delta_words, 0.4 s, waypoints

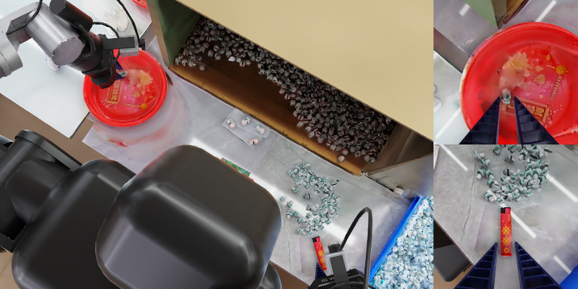R 249 1119 -72, -14 85 51, 97 0 26, 28. L -238 1115 389, 34 94 5, 17 -1 -99, 23. Camera 1139, 0 98 18, 100 0 0

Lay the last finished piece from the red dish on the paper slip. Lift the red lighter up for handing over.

R left 1 down 7 away 4 tipaway 0 close 15 L right 2 down 6 away 2 tipaway 0 close 14
